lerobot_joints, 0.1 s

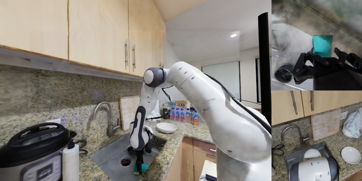R joints -8 41 -1 -128 -14 163 -27, 465 -76 17, -13 -8 -99, -55 83 0, 88. Camera 39 401 590, 70 -71 1, -71 -70 -2
{"j1.pos": -8.0, "j2.pos": 40.9, "j3.pos": -0.7, "j4.pos": -128.3, "j5.pos": -14.4, "j6.pos": 162.5, "j7.pos": -26.7, "grip.pos": 100}

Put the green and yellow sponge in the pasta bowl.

{"j1.pos": -8.9, "j2.pos": 41.7, "j3.pos": -0.4, "j4.pos": -127.7, "j5.pos": -14.8, "j6.pos": 162.8, "j7.pos": -28.2, "grip.pos": 100}
